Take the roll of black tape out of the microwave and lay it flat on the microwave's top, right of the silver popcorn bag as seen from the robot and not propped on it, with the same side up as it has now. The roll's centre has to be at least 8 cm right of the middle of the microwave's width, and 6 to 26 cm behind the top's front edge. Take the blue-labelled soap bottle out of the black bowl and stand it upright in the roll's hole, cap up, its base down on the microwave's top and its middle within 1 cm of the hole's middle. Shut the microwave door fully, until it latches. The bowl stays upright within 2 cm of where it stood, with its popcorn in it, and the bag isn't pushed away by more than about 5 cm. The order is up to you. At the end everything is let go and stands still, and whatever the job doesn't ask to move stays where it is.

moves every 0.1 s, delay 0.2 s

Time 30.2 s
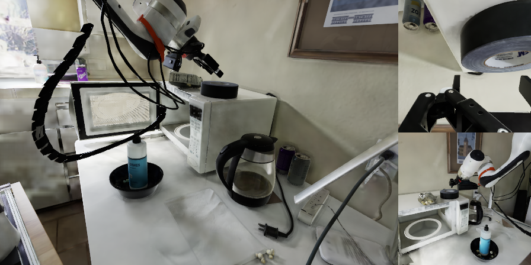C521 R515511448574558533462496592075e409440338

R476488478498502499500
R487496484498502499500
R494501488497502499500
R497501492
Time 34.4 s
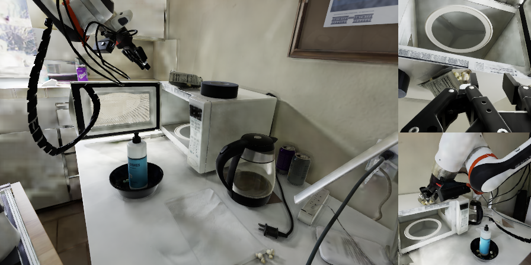C521 R441517479550574545430505571038e394438338

R467506536497493504500
R475504531498494504500
R474505532498494504494
R472505533497494504494
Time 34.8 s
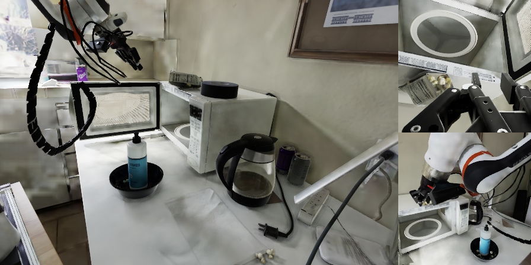C521 R431518485545577546425505566033e396439342

R467506536497493504495
R474505532498494503500
R473505533498494504495
R472506534497494504495
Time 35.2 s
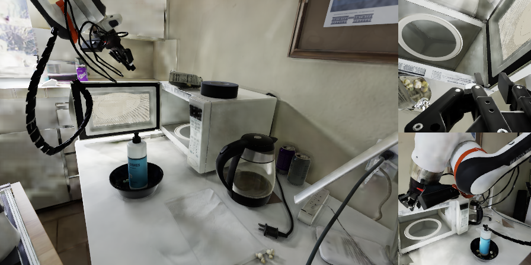C521 R422520491540579546421505561027e399440346

R467506537497493504500
R474505532498495504500
R473506533498494504495
R472506535497494504495
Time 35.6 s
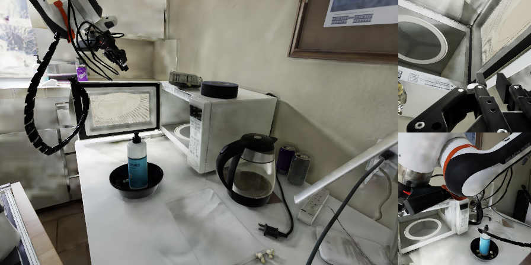C521 R412522497536581546417505556022e401443352

R467507538497493504500
R475506533498495504500
R473507534498494504495
R472507535498494504495
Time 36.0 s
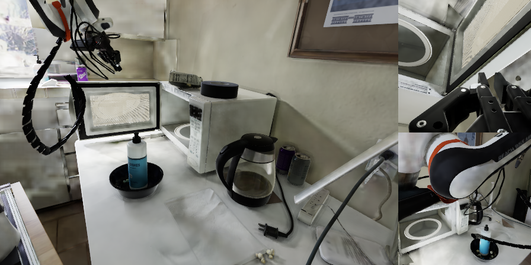C521 R402523503531583546414504550017e403445358

R467507538497493504500
R475506533498495503500
R474507534498495503494
R472507536498494503494
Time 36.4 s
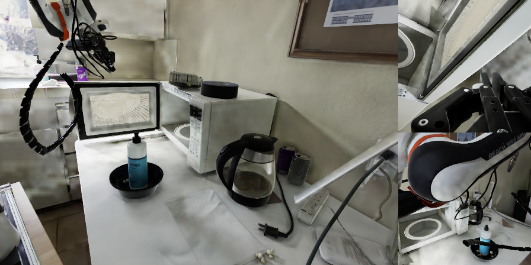C521 R392525509525585545411503545012e404449365

R470508537497493503495
R476507533498495503500
R479507532498496503495
R483507530499497503495
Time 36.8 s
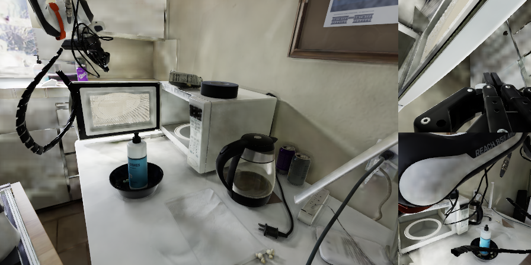C521 R383526515520587544408502539006e404454372

R485506528499497502500
R487506525499497502500
R490505523499498502500
R493504521
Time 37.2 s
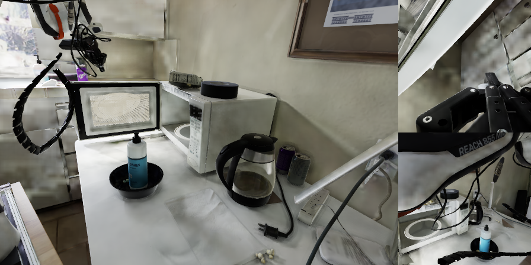C521 R377527519517588544406501535000e403458377

R495504519499499501500
R495504518
R495505518500499501500
R495505518500499501500
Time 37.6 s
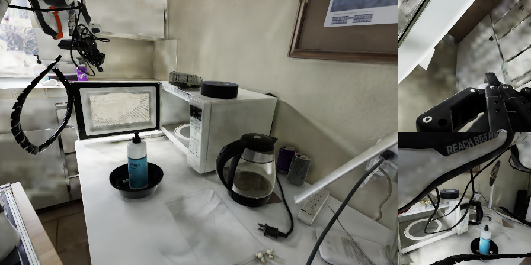C521 R373528522515589543406500533000e402461380

R498505516
R501504514
R504504512
R505503511
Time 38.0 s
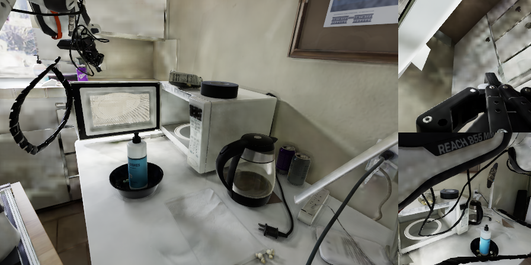C521 R371528523514589543405499532000e402463382

R504503510
R503502508
R502501505
R502499503
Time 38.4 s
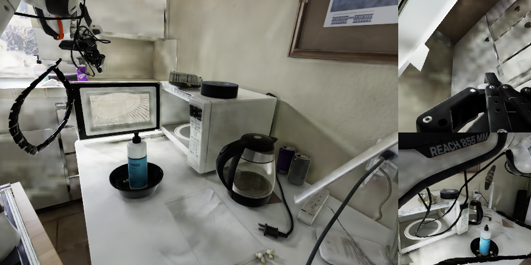C521 R372529525513590542405499532000e402464384

R502498500
R502498499
R501499498
R501499498
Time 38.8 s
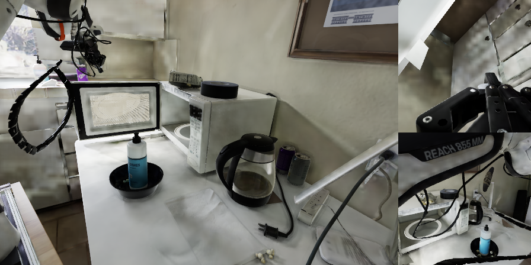C521 R372529527514589543405499532000e401465385

R501499498
R501499498
R501499498
R501499498
R501499498
R501499498
R501499498
R500499498
R500500498
R500501498
R500501498
R500501498
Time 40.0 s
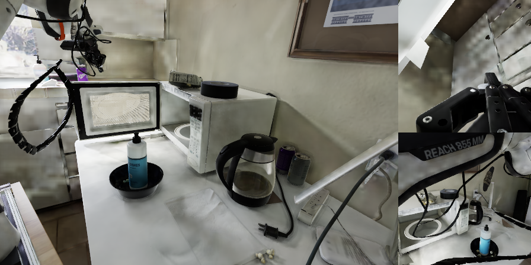C521 R372529527514589543405499532000e401465385

hold
hold
hold
hold
R500515499
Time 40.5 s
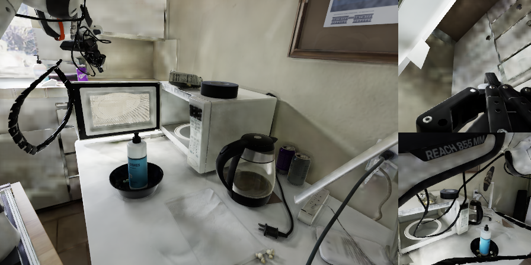C521 R372529526514589543405500532000e401465384

R500530498
R499529498
R499534498
R498538497
R498535498
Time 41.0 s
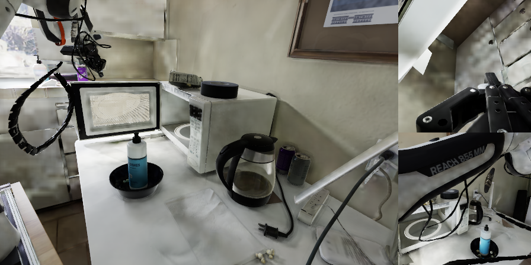C521 R373537524515590541406501533000e402465384

R502528486503501501500
R505519474504503501500
R504509476504503501500
R508500468504504500500
